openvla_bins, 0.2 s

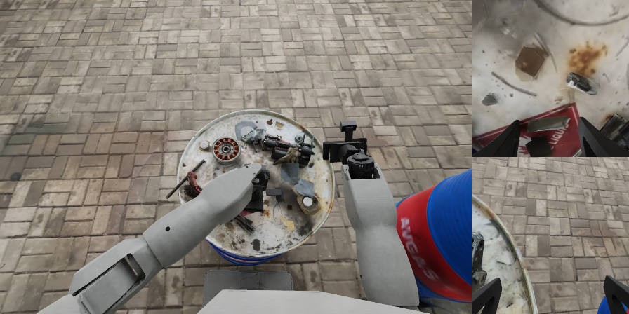R 371 -49 835, 13 -40 91, 98 -6 -17, 89. L 56 169 832, 1 56 83, -2 83 -56, 51. Base. Head 0 64. Camera 834, -1 -45 -89

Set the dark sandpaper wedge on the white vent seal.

128 128 128 128 128 128 253 127 126 129 129 128 128 147 128 128 128 128 128
